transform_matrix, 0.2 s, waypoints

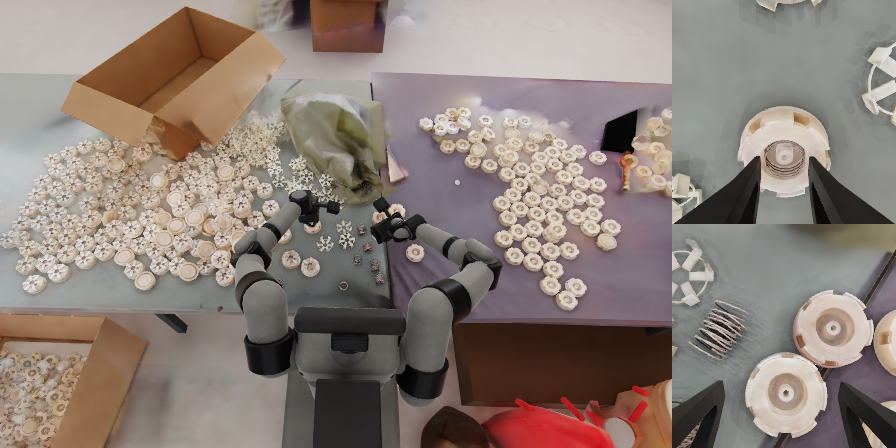R 525 -125 50, 46 33 -82, 58 -81 0, 73. L 554 127 34, 0 -9 -100, -100 0 0, 30. Camera -188 19 1233, 52 1 -85, 3 -100 0
right matrix: 0.668 0.582 0.464 0.525 0.477 -0.813 0.333 -0.125 0.571 -0.001 -0.821 0.050; gripper: 0.073
left matrix: -0.001 -1.000 -0.001 0.554 -0.996 0.001 -0.092 0.127 0.092 0.001 -0.996 0.034; gripper: 0.030

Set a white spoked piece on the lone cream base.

right matrix: 0.668 0.582 0.464 0.525 0.477 -0.813 0.333 -0.125 0.571 -0.002 -0.821 0.049
left matrix: 0.024 -1.000 0.003 0.552 -0.995 -0.024 -0.100 0.126 0.100 0.000 -0.995 0.043; gripper: 0.036
